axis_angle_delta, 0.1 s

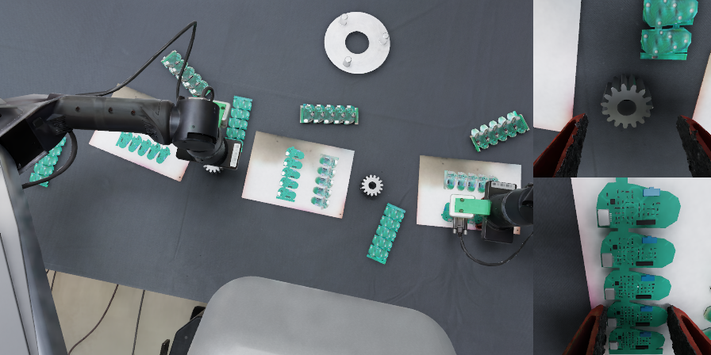R 350 -355 17, 0 0 -100, 100 3 0, 36. L 359 180 55, -1 0 -100, -2 -100 0, 59. Camera 213 51 919, 15 3 -99, 17 -98 0

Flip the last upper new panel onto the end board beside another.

right rotation: -0.23 -0.29 -0.93 0.1; gripper: 4.9
left position: 0.1 0.2 -0.5; rotation: -0.49 -0.86 0.12 0.4; gripper: 6.0
